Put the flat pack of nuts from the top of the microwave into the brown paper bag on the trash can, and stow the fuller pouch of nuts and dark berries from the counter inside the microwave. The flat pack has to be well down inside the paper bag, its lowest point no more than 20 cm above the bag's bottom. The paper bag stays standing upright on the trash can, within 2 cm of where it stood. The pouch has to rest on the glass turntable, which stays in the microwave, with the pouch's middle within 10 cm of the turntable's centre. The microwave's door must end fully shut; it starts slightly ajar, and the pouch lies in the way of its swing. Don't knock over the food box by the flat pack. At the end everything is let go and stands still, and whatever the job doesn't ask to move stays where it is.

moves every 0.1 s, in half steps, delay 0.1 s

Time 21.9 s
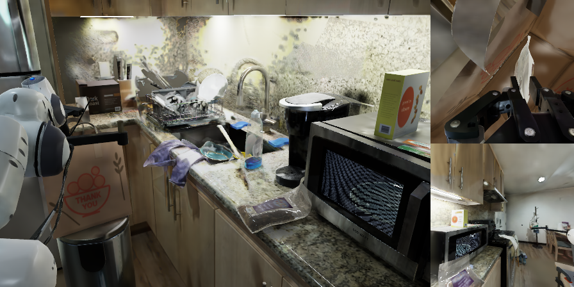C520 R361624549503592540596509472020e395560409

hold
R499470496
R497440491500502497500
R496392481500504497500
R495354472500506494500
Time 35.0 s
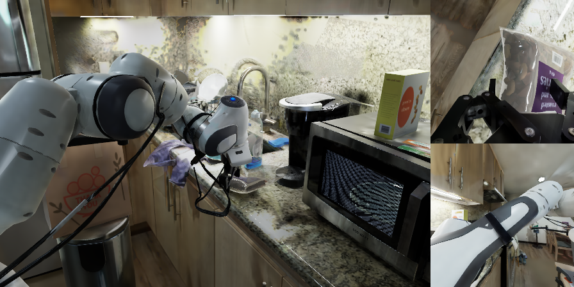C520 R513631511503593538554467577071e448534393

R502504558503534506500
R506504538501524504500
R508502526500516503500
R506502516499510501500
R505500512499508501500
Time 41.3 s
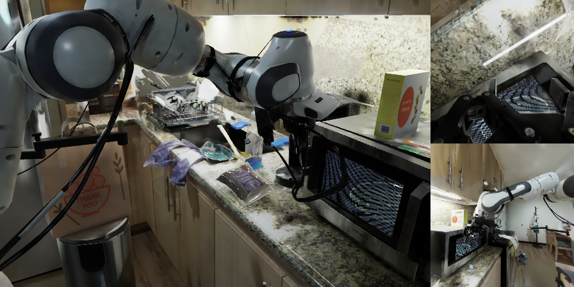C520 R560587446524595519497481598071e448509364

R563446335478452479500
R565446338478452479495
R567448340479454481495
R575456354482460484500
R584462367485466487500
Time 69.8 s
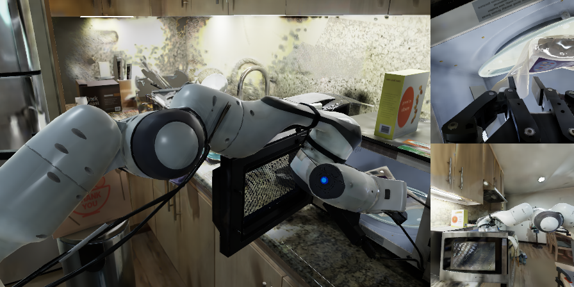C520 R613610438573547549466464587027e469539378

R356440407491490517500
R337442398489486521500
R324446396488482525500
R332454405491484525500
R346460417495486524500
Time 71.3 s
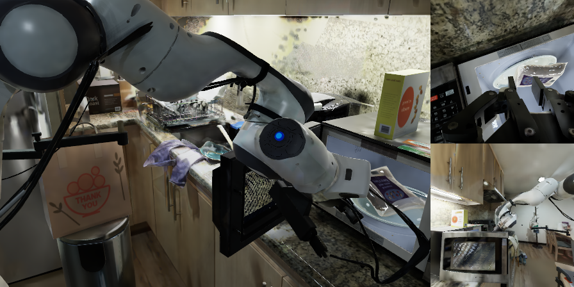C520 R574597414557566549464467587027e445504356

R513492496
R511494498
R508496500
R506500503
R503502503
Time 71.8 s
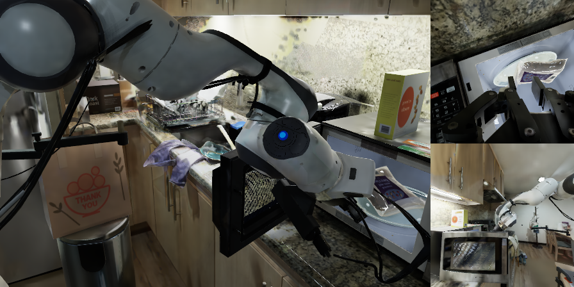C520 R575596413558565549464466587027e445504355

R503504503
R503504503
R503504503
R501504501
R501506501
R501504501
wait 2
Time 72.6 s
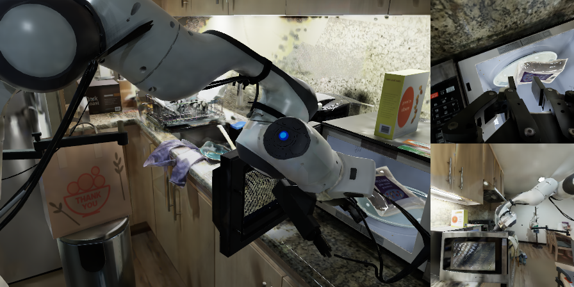C520 R576596413558565549464466587027e445504356

hold
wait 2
R478480515505498506500
R458460528512494513500
R433420548515488516493
R412386558515484519493
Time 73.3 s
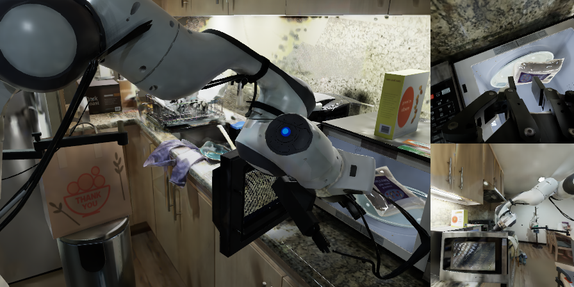C520 R574593418554566552464462585025e443503354

R396364564513482520490
R387356564513482523495
R379366563509488530492
R375378562504492534500
R362400560496498539493
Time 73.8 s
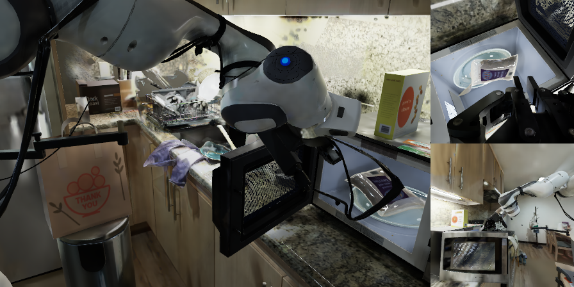C520 R559567433540569561463452579010e434498345

R353412563490504542500
R345434559479512539491
R341452555469518534495
R338486549457524521495
R339512541449530509500
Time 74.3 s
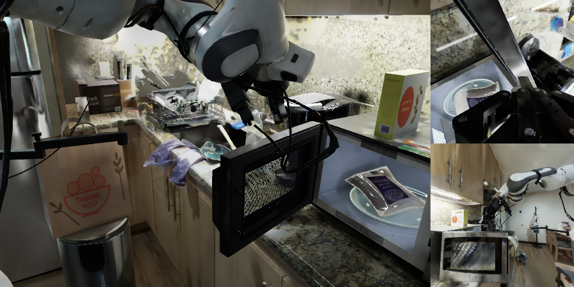C520 R531555447526584548478457588001e425496339

R356556519442536494500
R376588498440542482500
R422602466447544478500
R458606443457542480500
R491584437469534485500
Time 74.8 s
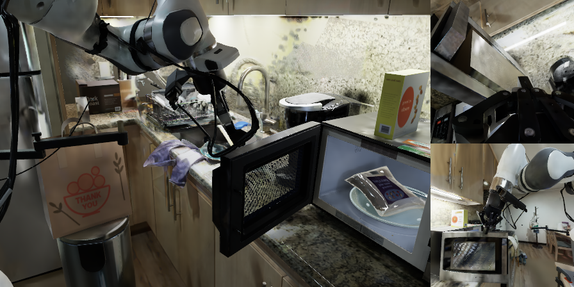C520 R508568450540591508500492600000e421496341

R508562441479526489500
R509532456488516492500
R504514469493508496500
R497504479496504498500
R494502481
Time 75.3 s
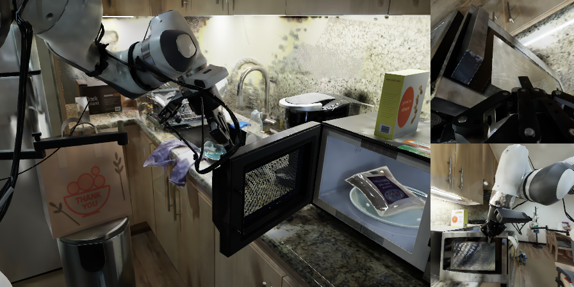C520 R510576445544590497510499599000e422496344

R492502483
R492502483
R492500486
R495500488
R496498490
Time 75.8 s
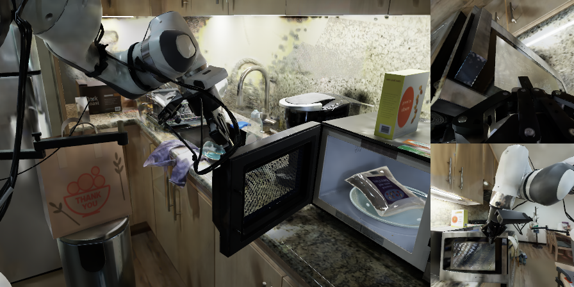C520 R509577443544590495511500599000e422496343

R497498494
R499498496
hold
hold
hold
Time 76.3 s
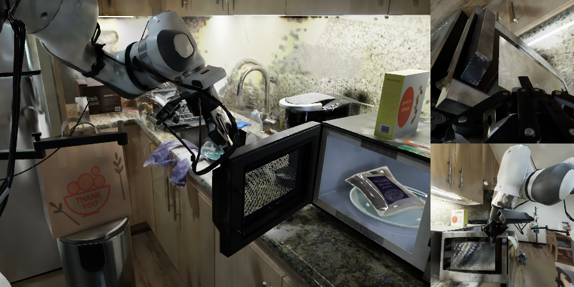C520 R509576442544590495511500599000e421496342

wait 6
R512500492
R522500480499498499500
R540500460
R551500447500494497500
R576500424500484494500
R595498409502474490500
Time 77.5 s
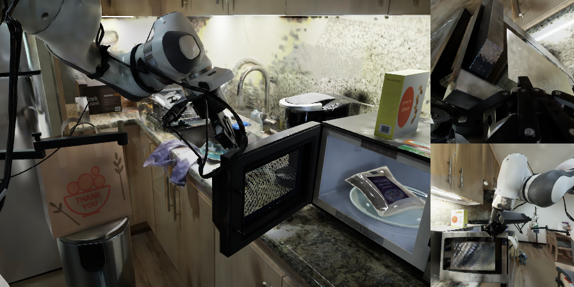C520 R516577436545589494511501599000e421495341

R614496397501470486500
R626496394502466485500
R634496406502466485500
R637496419502464485500
R644498435501464483500
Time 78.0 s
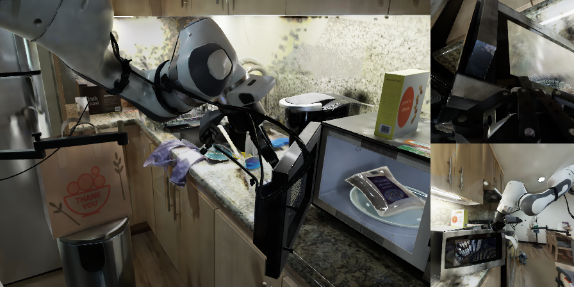C520 R539576417553585503495500600000e423495336

R652500452501464483500
R661504471502466485500
R672504488502466485500
R682500508503466483500
R690500520503468483500
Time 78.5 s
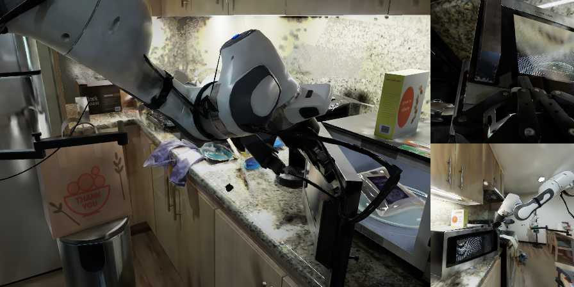C520 R565576408559579516475499597000e432497340

R681498531503470483500
R670498539502472482500
R651498545503476483500
R637498547503478483500
R612496544502482487500
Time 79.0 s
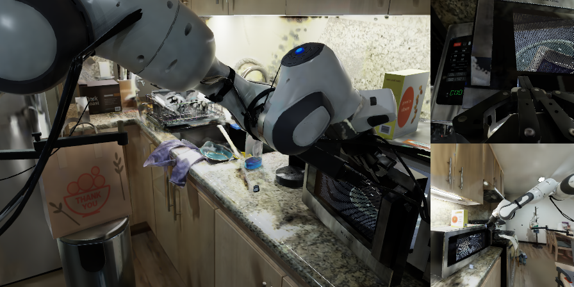C520 R590577411561574527460499592000e448504349

R591496539502488490500
R574496532503492492500
R563496532503492494500
R553496527502492496500
R550496524502494496500
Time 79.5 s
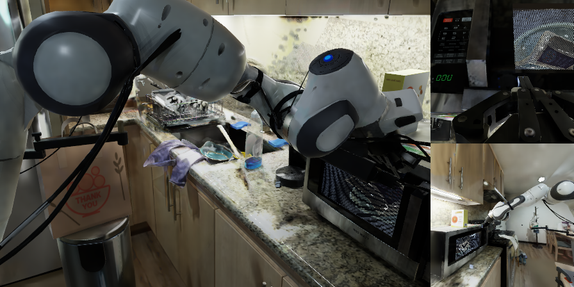C520 R600577415562572530456500590000e457510353

R546496523503494497500
R546496523503496494500
R543496523503496494500
R542496521503496494500
R536496518503496494500
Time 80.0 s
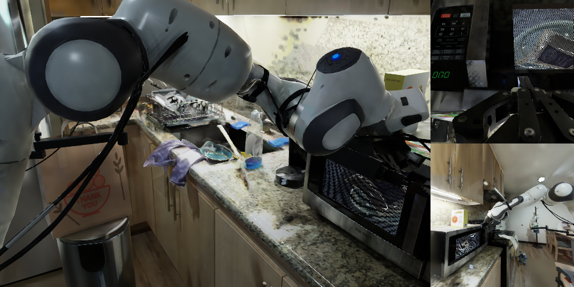C520 R603576417562572531455500589000e459511353

R526498514
R521500511
R519500509
R519500509
R519498509
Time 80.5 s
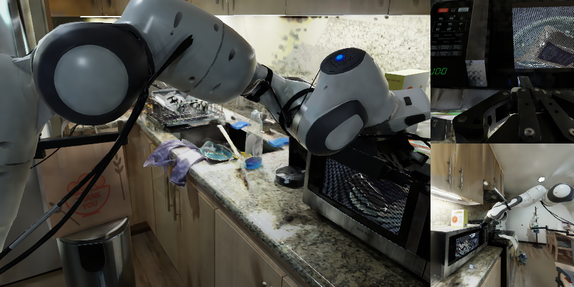C520 R604576417562572532454500589000e460512354

R519498509
R519498509
R519498509
R519498509
R519498509
R519498509
R503494500503500497514
R483490491503500497509
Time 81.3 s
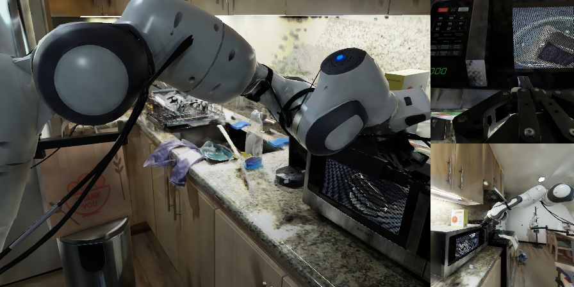C520 R604576417562572532454500589003e459511353

R454482477500500497522
R422474469500498497513
R391472454501498499529
R371470440500498500520
R361472433499498501531
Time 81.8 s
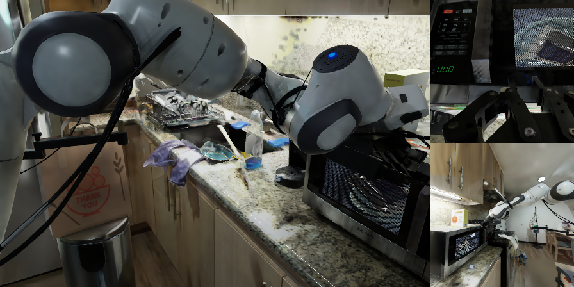C520 R597573413563570533454500589031e453507350

R357474428499500501526
R367480433499500501527
R376484437499500501518
R399490450499500501513
R418496459500500500505
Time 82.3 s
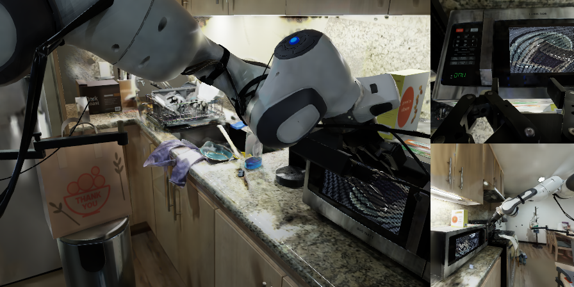C520 R580567405563571533454499589066e439499343

R442500470
R458504476
R470506482
R476506486
R479504487
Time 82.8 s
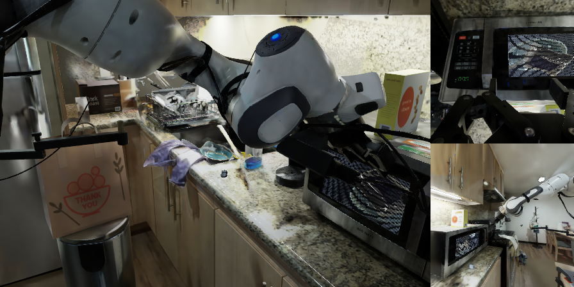C520 R575567402562571533454499589070e433497340

R479502487
R481500488
R485498492
R490498495
hold
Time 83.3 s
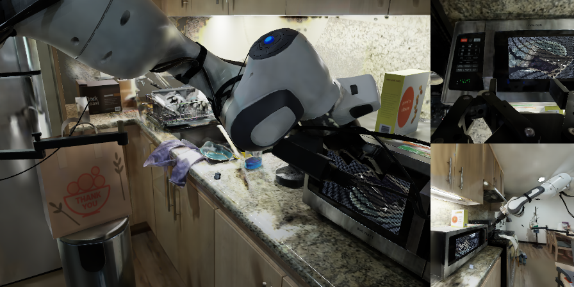C520 R573567401563571533454500589070e431497339

hold
R504502502
R506502503
R506502503
R506502503
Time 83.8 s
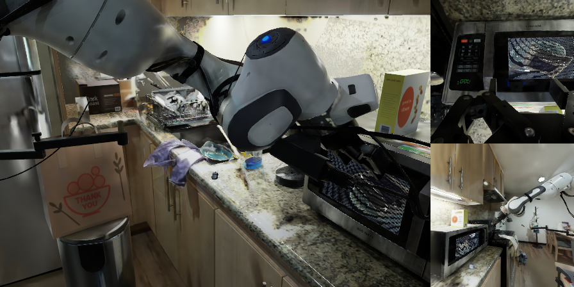C520 R572567400563571533454500589070e430496339

R506502503
R506502503
R506502503
R507502502
R507500502
R504498502
R504498502
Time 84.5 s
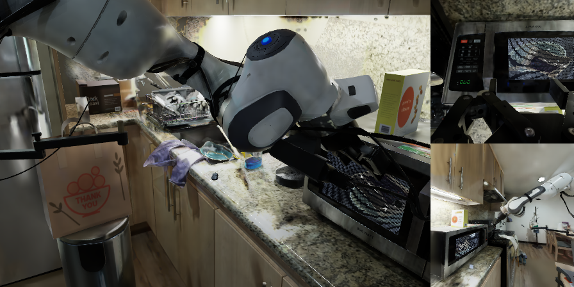C520 R572568400563571533454500589070e431497339

R504496502
R504496502
hold
hold
hold
hold
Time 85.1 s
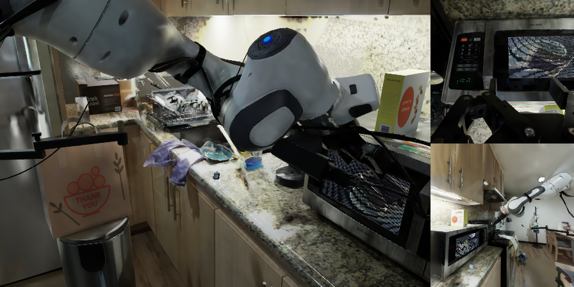C520 R573567401563570533454500589070e431497339

hold
hold
hold
hold
hold
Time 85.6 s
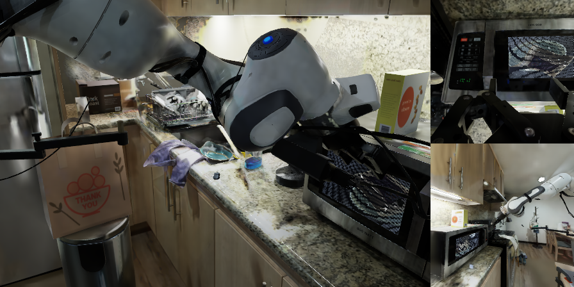C520 R573567401563570533454500589070e431497339

hold
hold
hold
hold
hold
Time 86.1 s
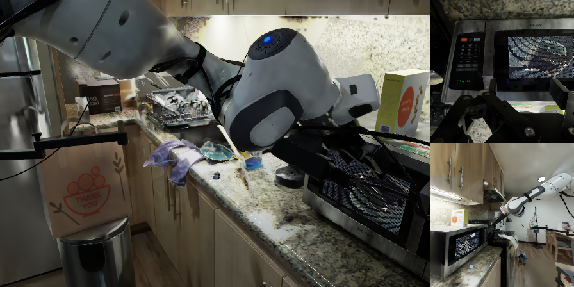C520 R573567401563570533454500589070e431497339

done
